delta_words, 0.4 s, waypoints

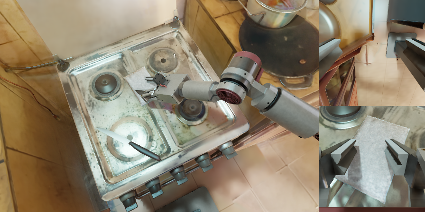R -54 655 343, -61 68 41, 56 0 83, 43. L -353 551 -120, 1 100 0, 89 -1 46, 83. Camera 680, 0 93 38, 100 0 0

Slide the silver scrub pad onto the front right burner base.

R right 20 down 3 near 17 tipleft 1 close 1 L right 0
